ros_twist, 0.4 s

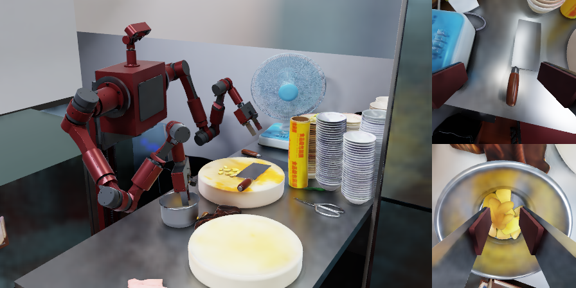R 399 -341 88, 13 3 -99, 28 -96 1, 35. L 471 414 141, 57 -2 -82, -4 -100 0, 92. Camera 1026 -1741 874, -32 88 -34, 94 34 0

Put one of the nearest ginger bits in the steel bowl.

right_twist: {linear: {x: 0.001, y: 0.002, z: 0.054}, angular: {x: 0.00, y: 0.00, z: 0.00}}
right_gripper: {position: 0.033}
left_twist: {linear: {x: 0.000, y: 0.000, z: 0.000}, angular: {x: 0.00, y: 0.00, z: 0.00}}
left_gripper: {position: 0.091}
